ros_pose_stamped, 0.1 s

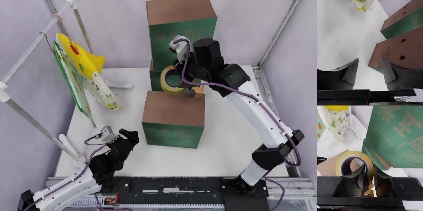R 364 -16 395, 69 57 -44, 71 -66 24, 25. L 205 211 104, 91 3 -41, 30 -73 62, 68. Camera -147 24 953, 53 5 -85, 3 -100 -5
right_pose: {position: {x: 0.3640, y: -0.0158, z: 0.3946}, orientation: {x: -0.752, y: -0.395, z: -0.515, w: 0.111}}
right_gripper: {position: 0.0254}
left_pose: {position: {x: 0.2053, y: 0.2108, z: 0.1040}, orientation: {x: 0.777, y: 0.318, z: 0.510, w: 0.190}}
left_gripper: {position: 0.0684}

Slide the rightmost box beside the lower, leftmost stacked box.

right_pose: {position: {x: 0.3760, y: -0.0413, z: 0.3604}, orientation: {x: -0.814, y: -0.353, z: -0.438, w: 0.144}}
right_gripper: {position: 0.0000}
left_pose: {position: {x: 0.1701, y: 0.2012, z: 0.0820}, orientation: {x: 0.826, y: 0.193, z: 0.519, w: 0.106}}
left_gripper: {position: 0.0732}
